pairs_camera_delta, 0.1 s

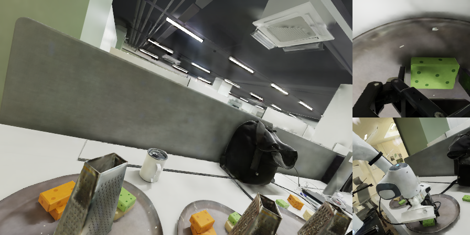R 591 511 482, -54 81 23, -39 1 -92, 77. Camera 346, 36 -92 -16

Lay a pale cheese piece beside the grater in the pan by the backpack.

position x=+2 y=-8 z=-1 grip=+3
